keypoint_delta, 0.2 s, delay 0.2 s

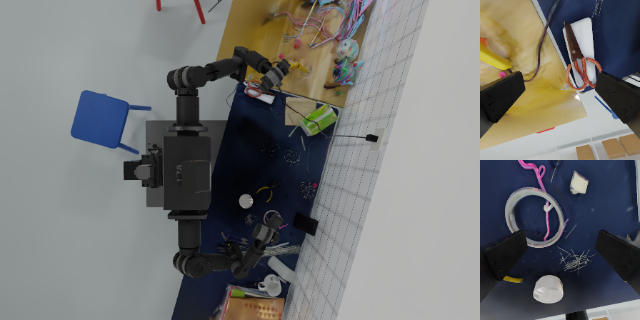R 175 1933 -382, -2 100 0, -61 -2 -79, 83. L 182 1862 330, -8 100 2, -67 -4 -74, 86. Camera 1990, 2 100 -3, 100 -2 0

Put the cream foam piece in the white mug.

R531498442523499477488503527
